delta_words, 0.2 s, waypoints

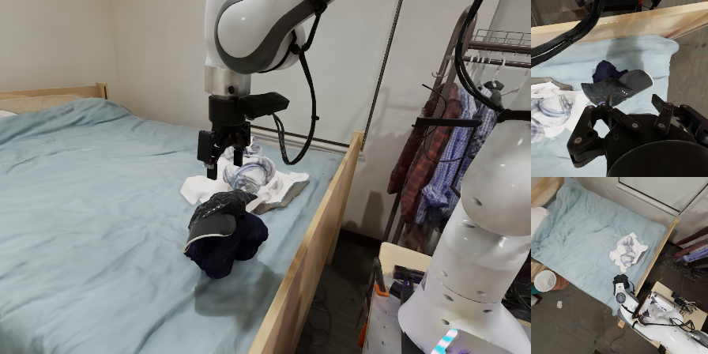R -66 250 559, 0 100 0, -49 0 -87, 88. Camera 661, 4 41 91, 100 -9 0

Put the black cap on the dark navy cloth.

R right 13 up 15 near 20 cw 1
